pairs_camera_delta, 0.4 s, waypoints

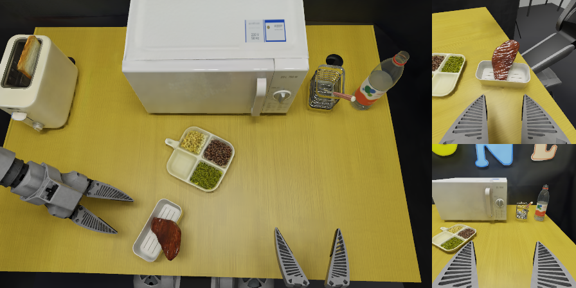R 196 193 594, 3 -75 66, 100 0 -4, 119. L -244 178 701, 61 48 63, -39 87 -29, 75. Base. Camera 797, -3 -31 -95

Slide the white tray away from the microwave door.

R: position x=+0 y=+0 z=+0 | L: position x=+3 y=-7 z=+0 rotation rx=+1.2 ry=-0.1 rz=+4.6 | base forward=+0 left=+0 turn_left=+0.0
